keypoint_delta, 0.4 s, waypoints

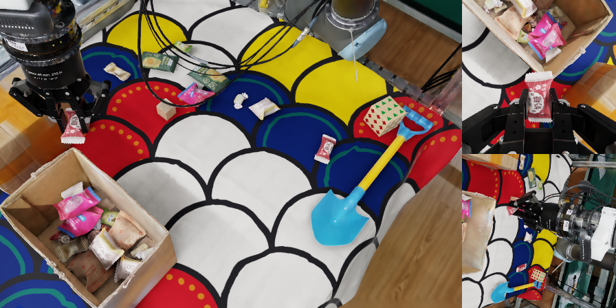R -227 524 346, -7 99 -8, -100 -7 -7, 28. Camera 744, 4 87 49, 100 -4 0

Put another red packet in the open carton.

R484533413497502493488498493
